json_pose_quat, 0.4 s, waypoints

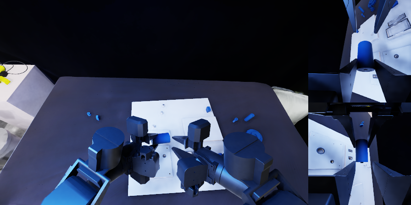R 298 -38 153, 56 64 -52, 69 0 73, 33. L 315 26 133, 57 -64 -52, -69 -2 -72, 28. Camera 186 22 548, 55 2 -84, 1 -100 -1
{"right": {"position": [0.298, -0.038, 0.153], "rotation": [0.043, 0.516, 0.704, 0.485], "gripper": 0.033}, "left": {"position": [0.315, 0.026, 0.133], "rotation": [0.041, -0.525, 0.698, -0.486], "gripper": 0.028}}

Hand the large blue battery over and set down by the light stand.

{"right": {"gripper": 0.034}, "left": {"position": [0.362, 0.097, 0.111], "rotation": [0.043, -0.684, 0.555, -0.472], "gripper": 0.000}}
